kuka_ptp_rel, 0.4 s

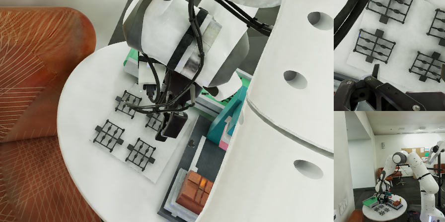R joints -4 28 -22 -131 19 156 67, 460 -245 55, -2 -1 -100, 95 -32 -1, 88. Camera 0 197 702, 52 -50 -69, -30 -86 40

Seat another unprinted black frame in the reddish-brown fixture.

PTP_REL {A1 1.25, A2 0.46, A3 0.94, A4 -3.83, A5 5.30, A6 3.91, A7 5.86}
